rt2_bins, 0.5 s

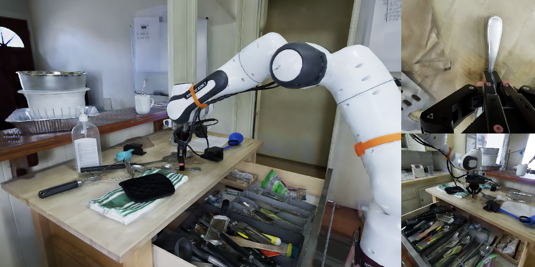R 698 -28 13, 1 0 -100, -64 76 0, 7. Camera 26 629 430, 63 -73 -28, -75 -66 1

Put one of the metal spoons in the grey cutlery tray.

0 128 128 128 128 128 127 254
